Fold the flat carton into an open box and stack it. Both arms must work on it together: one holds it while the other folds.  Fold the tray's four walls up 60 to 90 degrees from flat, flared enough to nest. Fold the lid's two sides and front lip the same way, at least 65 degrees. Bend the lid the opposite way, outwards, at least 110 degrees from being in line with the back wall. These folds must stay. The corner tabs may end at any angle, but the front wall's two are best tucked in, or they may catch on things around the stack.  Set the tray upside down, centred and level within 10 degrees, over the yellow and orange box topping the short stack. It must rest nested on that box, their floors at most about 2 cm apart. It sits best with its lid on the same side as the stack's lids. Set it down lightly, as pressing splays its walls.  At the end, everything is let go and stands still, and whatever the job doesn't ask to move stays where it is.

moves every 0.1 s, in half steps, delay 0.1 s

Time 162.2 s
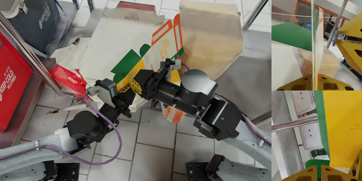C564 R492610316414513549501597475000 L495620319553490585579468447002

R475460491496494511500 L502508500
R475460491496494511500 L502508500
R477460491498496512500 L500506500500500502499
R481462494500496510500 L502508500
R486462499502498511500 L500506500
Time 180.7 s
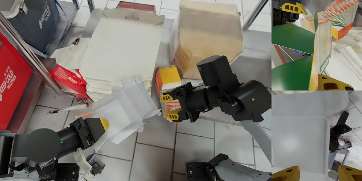C564 R520630303425565509532548418036 L478622281575543550448585505002

R486444446508472512500 L529522489531500518499
R480448437508470510496 L531518498533494517499
R479450433509472506500 L529514498536492515499
R476442424511470506500 L529508487540494514499
R487454444509478506500 L522504494531494510499
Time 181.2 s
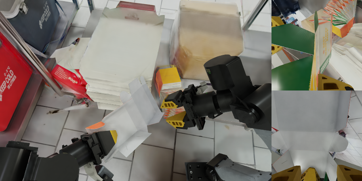C564 R516618291419559499543557429033 L484628276572542555439577522002

R471468460498482508500 L511498508521490506499
R451478468488482510500 L501492516512490500499
R451478472485482511500 L499492514508492500499
R442468474486482518493 L502494511506494499499
R444458475487484522493 L500496508504494501499
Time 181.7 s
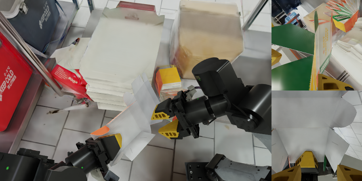C564 R509616285419557486549553431030 L486627276571538560439575525002

R441452470489482524500 L500498508504494501499
R455458481494488521500 L500500508504494501499
R460460484494488519500 L502500509504494501499
R464462485496490520500 L503500507
R464464485495488517500 L503500507
